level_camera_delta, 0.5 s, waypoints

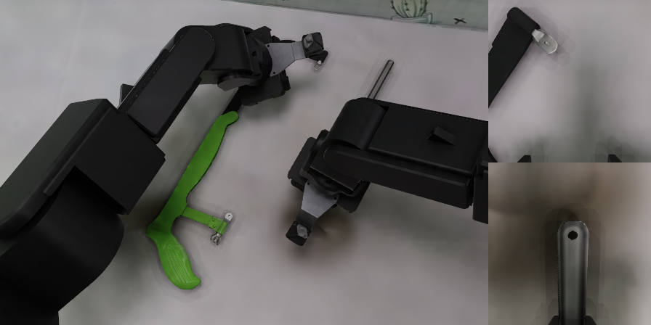R 110 751 173, -1 100 1, -86 -2 50, 10. L 50 742 354, 46 85 24, 20 16 -97, 35. Camera 781, -1 96 27, 100 1 0

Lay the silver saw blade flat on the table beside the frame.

R506515494499500499490 L500500500500500500501
